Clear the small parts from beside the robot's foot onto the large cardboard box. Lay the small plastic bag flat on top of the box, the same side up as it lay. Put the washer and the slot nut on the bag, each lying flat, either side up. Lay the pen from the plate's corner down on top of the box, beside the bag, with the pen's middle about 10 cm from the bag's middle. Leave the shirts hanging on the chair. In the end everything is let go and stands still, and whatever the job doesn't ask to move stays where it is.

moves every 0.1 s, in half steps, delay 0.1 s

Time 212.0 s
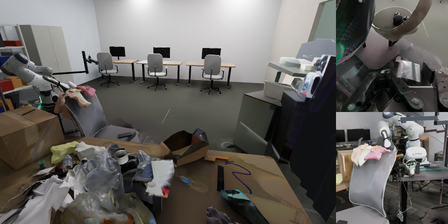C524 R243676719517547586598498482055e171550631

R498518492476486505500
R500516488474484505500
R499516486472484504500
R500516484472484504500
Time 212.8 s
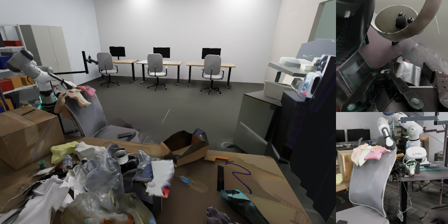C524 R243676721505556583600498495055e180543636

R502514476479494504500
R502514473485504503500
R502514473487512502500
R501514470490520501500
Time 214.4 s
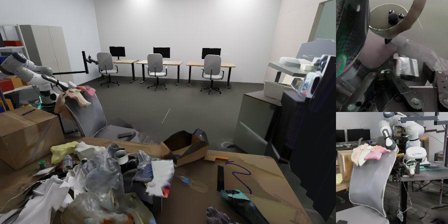C524 R243676717524553582596499472055e167549631

R496526479490508501500
R500500500500500500500
hold
R500498500
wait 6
R499502497
hold
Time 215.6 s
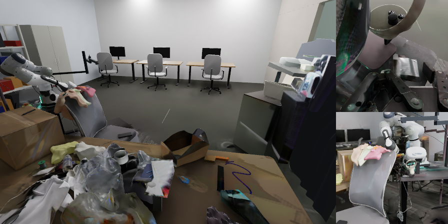C524 R243676717525552582596499471055e166551631

hold
hold
hold
hold
hold
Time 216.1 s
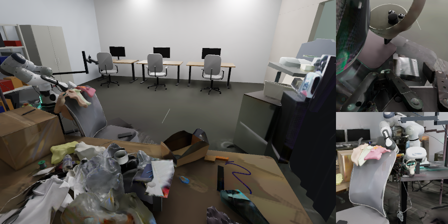C524 R243676717525552582596499472055e165551631

hold
R500526500
R500530500
R500534500
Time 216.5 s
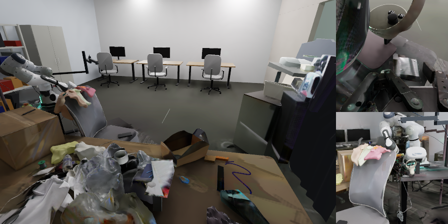C524 R243676717525551582596499472055e165551631

R500536500
R500540500
R498540499
R498538499496500502489
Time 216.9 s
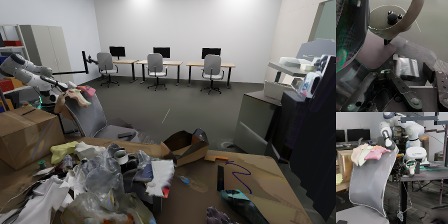C524 R243676717525550583596499471055e164552630

R498534496495500501489
R495532497495500501492e522518494
R495530497495500501500e525518494
R494530499495500501500
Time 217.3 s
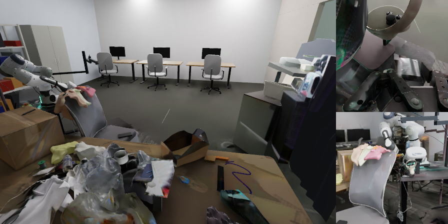C524 R244675717526549583596499471048e164553630

R494530499495500501500
R494530499495500501490
R494530499495500501490
R494530499495500501490
R494530499495500501490
R494530499495500501490
R494532499495500501490
R494532499495500501490
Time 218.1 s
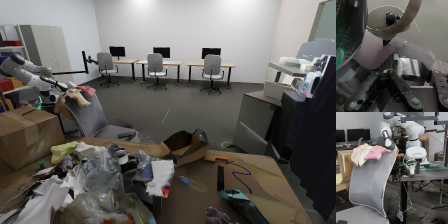C524 R244675717526549583596499471047e164553630

R494532499495500501490
R500500500500500500504
R500500500500500500507
hold
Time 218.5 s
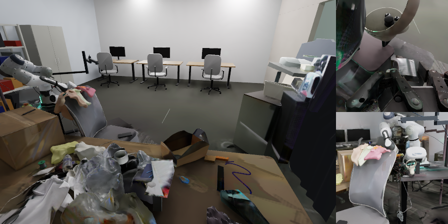C524 R244675717526548584595500470043e163553630

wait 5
R500492500498496499500
R500482500498494499500
R499482502497490498500
R496482502496486500500
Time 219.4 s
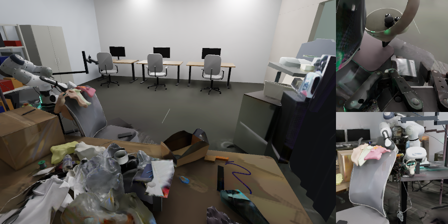C524 R244675717526548584596500471044e163553630

R491488504496484500517
R488494505496482500517
R488500505495482501514
R490502506493484500505
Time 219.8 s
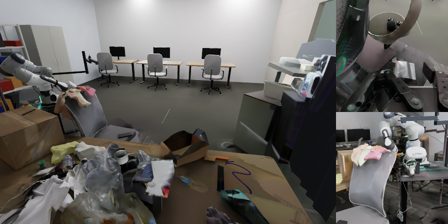C524 R244673718522548585597499475059e165551631

R491504504495486501500
R491502504495490501500
R492502502496492502500
R493502500496492502500
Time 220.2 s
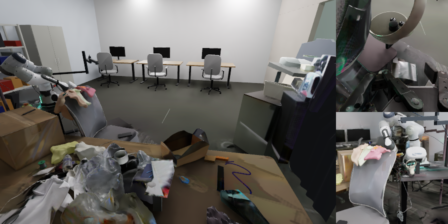C524 R244673718519549585598498479061e167550631

R493502500496494502500
R493502500496494502500
R493502500496494502500
R493500500
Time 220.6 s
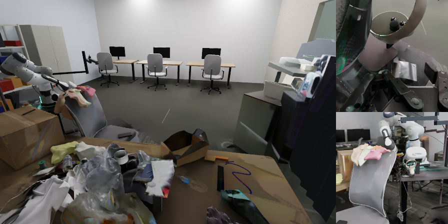C524 R243673719518549585598498480061e168549631

R496500500
hold
hold
hold
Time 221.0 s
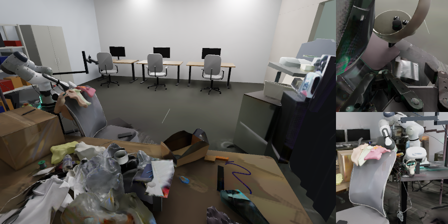C524 R242674718516551585598499483061e169548632

hold
R502502501503502499500
R502508501
R503514499
R503520499
R505520503
R509518505
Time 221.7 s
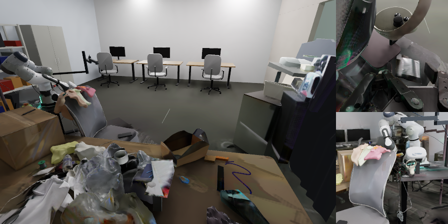C524 R242675718516551585598500482061e169548632

R509516508505502496500
R510518506505502496500
R509518505505502496500
R509520505
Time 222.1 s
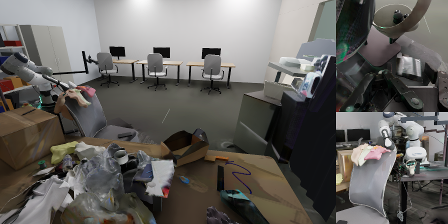C524 R242676718515550585598500482061e170549632

R507524504
R507528504
R507530504
R507536504
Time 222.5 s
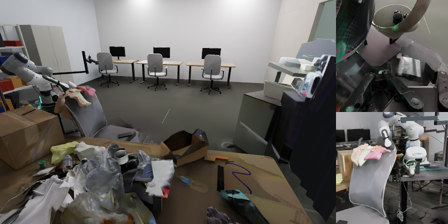C524 R242676718515550585598500483061e170550631

R507540504499504497483
R505542503499504497483
R504542505499504497486
R501538503498504499495e512544484
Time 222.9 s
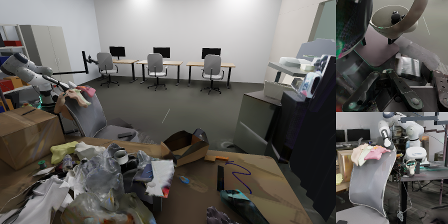C524 R243675718515549586599499483049e170550631

R500538504498504499495
R500538504
R500538504
R500538504500506500490
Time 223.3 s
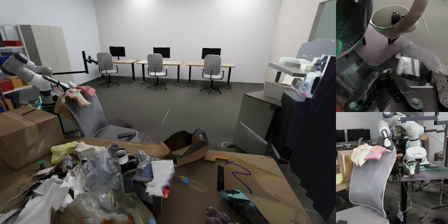C524 R243675718515549586599499484048e170550631

R500538504500506500490
R498538503500506500490
R496538502498506499504e511544485
R494538503498506499506
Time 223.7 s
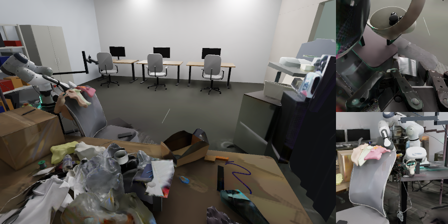C524 R244675718515549586599499483040e170550631

R494538503e513542486
R494538499497506498500e513538486
R500500500500500500500
hold
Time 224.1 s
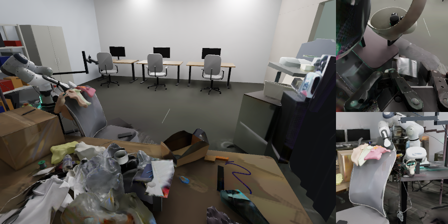C524 R243675718515548587599500483044e169551631

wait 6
R501492498
R499484497500504500500
R499482497501506498500
R498480496501508498500
R496480500501510498488
R495480501502512497488
R496482502502514497491
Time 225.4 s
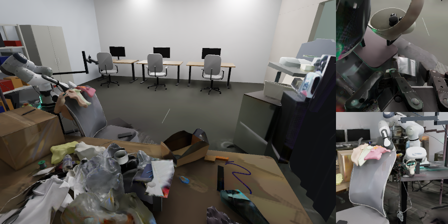C524 R243674717516548586598500482037e168550631

R498486503502514497500
R501488503500514496500
R502490504500514496500
R504490505499512495500
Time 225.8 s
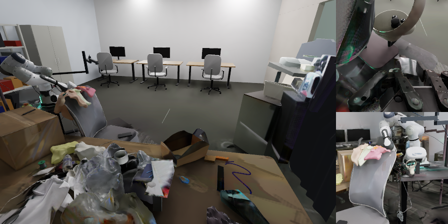C524 R242673717519547586598500479032e165550631

R506490506501510494500
R508490507501508494500
R508492507501506494500
R507494504500504496500
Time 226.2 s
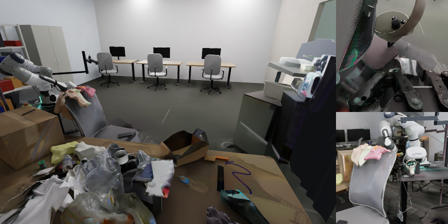C524 R242673717522548585597499476032e163550631

R505498503
R503500502
hold
hold
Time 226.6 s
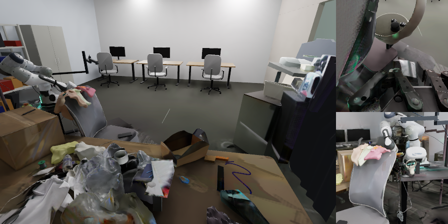C524 R242672717524547585597498474032e162550631

R501508505
R500516512502502501500
R498520511
R497524510
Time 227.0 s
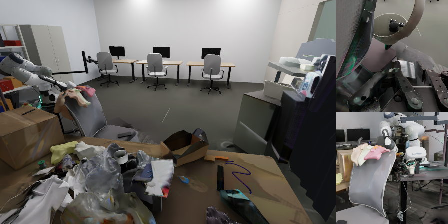C524 R243673718525547585596497473032e162552630

R494526506
R495526504
R496526502
R497526501
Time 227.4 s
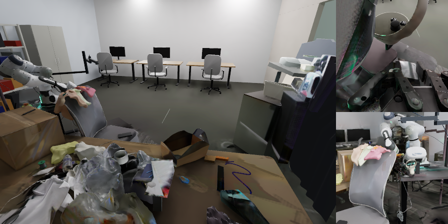C524 R243674719526546585596497472032e161554630

R498528499
R499528497499494502500
R497530494497494501500
R493532491498494503500
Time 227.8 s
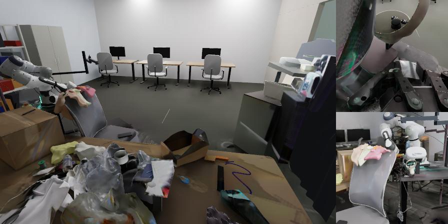C524 R243675719527545585596497472032e161555629

R489534487498494503500
R489538484498494503500
R487542479494492503500
R484544472491490504500
R485548470488488505500
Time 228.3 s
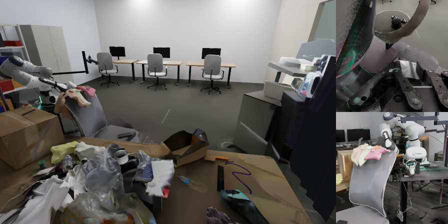C524 R243675719527545585596496472032e161556629

R484550468484486504500
R486552464481482505500
R486554461478480506500
R485552459475480506500
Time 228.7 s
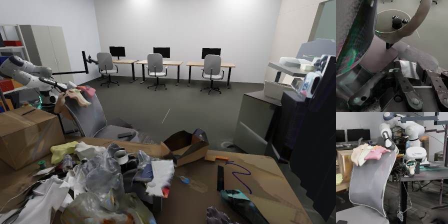C524 R243675720525545585596495474032e162555629

R486552457474480508500
R485550454472480509500
R486548452472480509500
R485548450472482509500
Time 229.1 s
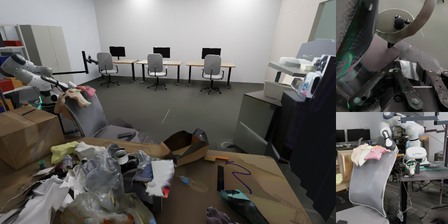C524 R243675720521549585598494480032e166552630

R486548448472482509500
R486546445472482509500
R487546444471482511500
R486546441471482511500
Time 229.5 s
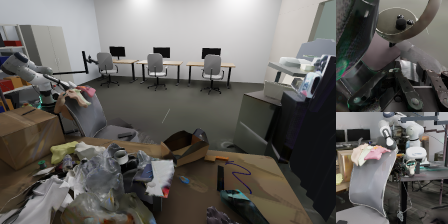C524 R243675720516553584599493486032e171549632

R487544439471482511500
R486544436472484509500
R487542435472484509500
R487540432472484509500
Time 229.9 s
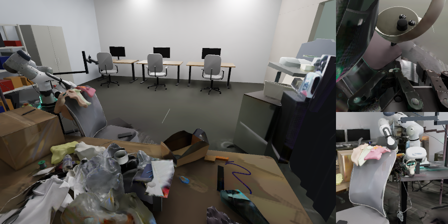C524 R243675721511557582599494491032e175545634

R488538430472482509500
R488538430472482509500
R490538429470482508500
R489538431473486507500
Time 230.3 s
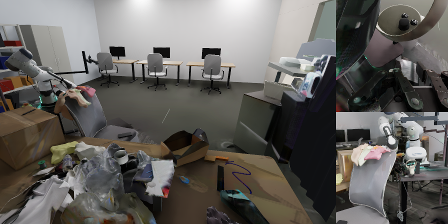C524 R242675720506560579600494497032e179541636

R491534432475490506500
R491534432480492507500
R493532433480494507500
R500500500500500500500
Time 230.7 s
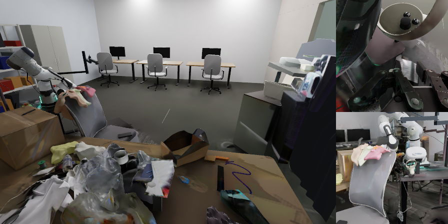C524 R242675719503563577600495501032e181539638

R500500500
hold
hold
hold
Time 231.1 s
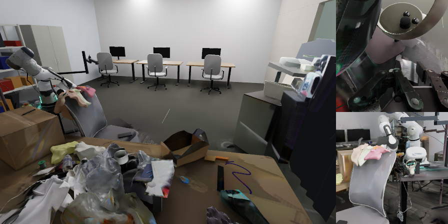C524 R242675719503563578600495500032e181539638

hold
hold
hold
R499494497
R500486496500502500500
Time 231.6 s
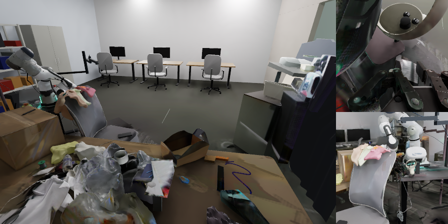C524 R242675719503563578600494501032e180539638

R501484494502506501500
R499482490503510502500
R497486489505512503530
R498488492507514504530
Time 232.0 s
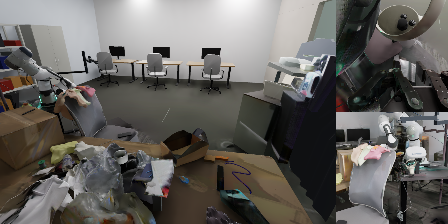C524 R243673718506562578600493498033e178539638

R498492496510516503527
R498494499510516503518
R499498502510516503510
R500502504510516503500
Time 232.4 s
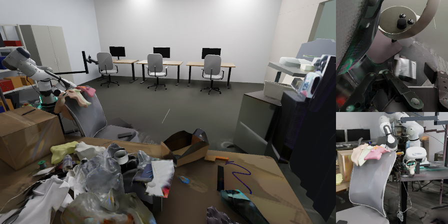C524 R242673717510560579599494492061e173540636

R497504505508514502500
R497508505508512502500
R495508504508512502500
R495510501505510503500
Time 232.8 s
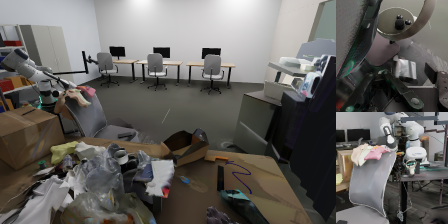C524 R242673717514558581599494486061e170543635

R495508501505508503500
R495506501503504502500
R495504501
R496504500
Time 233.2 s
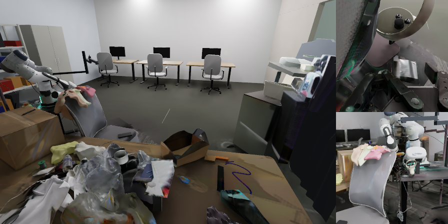C524 R242673717516556581598495483061e169545634

R496504500
R496504500
R497504501
hold
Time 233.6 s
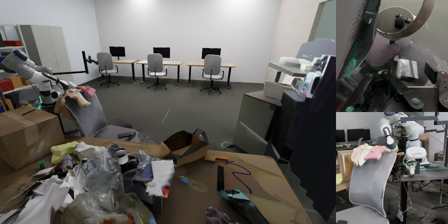C524 R242674717517556581598496482061e169545633

hold
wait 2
R498504499
R498510496502500501500
R498516496
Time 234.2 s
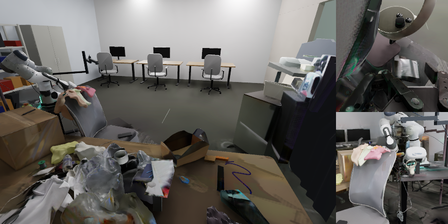C524 R241674717517556581598496482061e169545633

R499520497
R504520498
R509518496
R512516495
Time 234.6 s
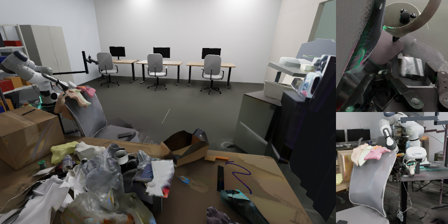C524 R240676717517555582598497482061e169546633

R510518494
R509522493
R509524493
R509526493
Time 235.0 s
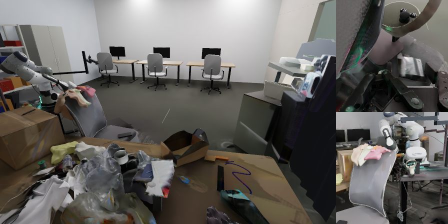C524 R240676718517554582598496482062e169547632

R509530493
R509530493
R509532493
R509534493
R508534491
R508534491497500501482
R508532491497500501482
R508530491497500501485e518524492
R503532490497500501494
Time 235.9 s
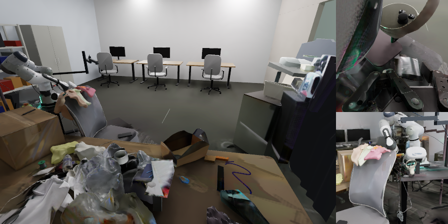C524 R241676718517554582598495482049e169547632

R500528488e518524492
R503528488
R505524484497504505500e521526492
R505524484497504505500e521524492
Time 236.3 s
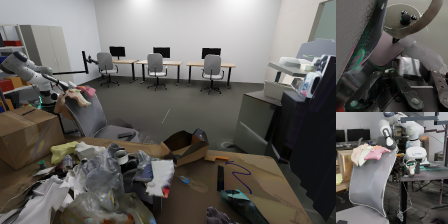C524 R240675718517553583598494483044e169547632

R503524483497502505500e521524492
R503524483497502505500e521524492
R503524483497502505500e521524492
R503524483497502505500e521524492
R503524483497502505500e521524492
R503524483497502505500e521524492
R503526483497502505500e521524492
R503530483497502505500e521524492
R503532483497502505500e521524492
R500500500500500500500
hold
R500498500
R498496499
R499494497
R499494497
R499494497
R499494497
R499494497
R499494497
R499494497
R499494497
R499494497
R499494497
R501488498
R504482498498500503500
R505482499497498505517
R506482497498498508518
R503486495498500508515
R499488495498500508506
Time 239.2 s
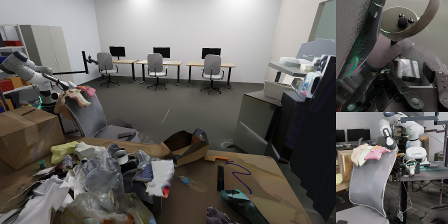C524 R242674719517553583598494483058e169547632

R497490494498498508500
R497490494496498507500
R497490494497498505500
R496492495497498505500
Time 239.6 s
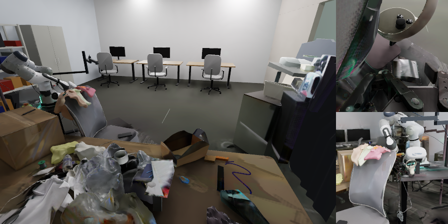C524 R242674718517554582598495483061e169546633

R494494499
R493496500
R496498500
hold
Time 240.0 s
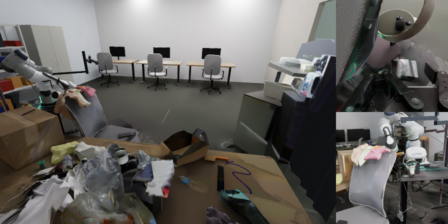C524 R241673718515555582599497483061e169544634

hold
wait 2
R504506500503498499500
R507516500503494499500
R508522498503494499500
